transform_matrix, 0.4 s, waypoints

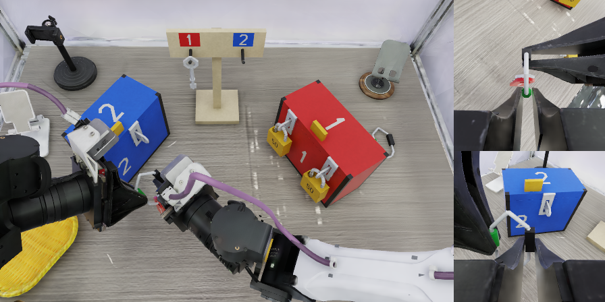R 233 94 203, 71 71 -5, 71 -70 11, 10. L 210 134 198, 48 -73 -48, -69 -65 31, 10. Camera 5 0 720, 48 -2 -88, -1 -100 2
right matrix: -0.038 0.708 0.706 0.233 0.111 -0.699 0.707 0.094 0.993 0.105 -0.053 0.203; gripper: 0.010
left matrix: 0.538 -0.691 0.482 0.210 -0.183 -0.654 -0.734 0.134 0.823 0.307 -0.478 0.198; gripper: 0.010

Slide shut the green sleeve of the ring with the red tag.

right matrix: -0.038 0.705 0.708 0.233 0.110 -0.701 0.704 0.094 0.993 0.105 -0.051 0.202; gripper: 0.000
left matrix: 0.538 -0.693 0.480 0.209 -0.180 -0.651 -0.737 0.130 0.823 0.310 -0.475 0.184; gripper: 0.003
